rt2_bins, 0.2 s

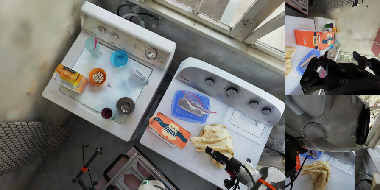R 16 -355 329, 93 17 -33, 33 6 94, 88. Camera 279 -180 1375, 14 -14 -98, -71 -71 0

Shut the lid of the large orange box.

1 128 128 128 128 128 128 0
